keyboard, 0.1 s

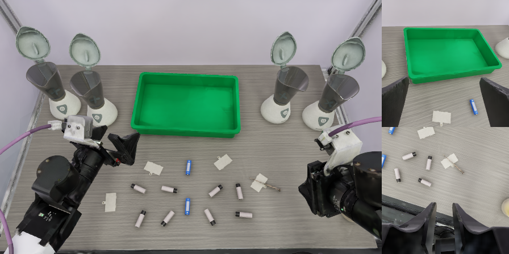R 247 545 175, -22 70 68, 95 0 31, 23. L -174 583 324, 34 5 94, 92 -23 -32, 89. Camera 850, 0 86 50, 100 -1 0

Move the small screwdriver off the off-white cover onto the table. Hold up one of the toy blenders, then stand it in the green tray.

R> a2 f8 w4 k1 q1 l1 x1 L> a6 f11 w9 k1 q1 j1
